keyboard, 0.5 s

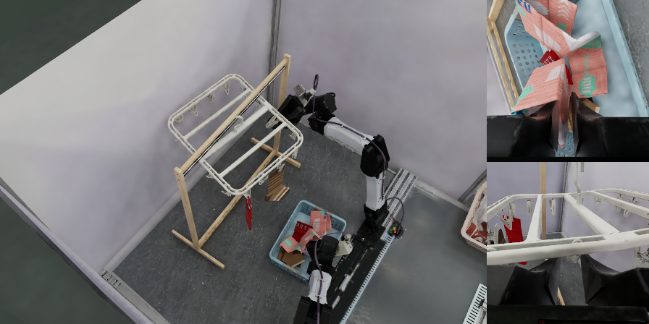R 109 1124 938, -83 -23 -52, -50 -14 86, 29. L 269 1474 612, 15 65 75, 44 64 -64, 14. Camera 1563, 0 83 56, 100 0 0

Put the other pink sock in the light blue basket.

R> x2 L> a5 r33 s24 l1 z24
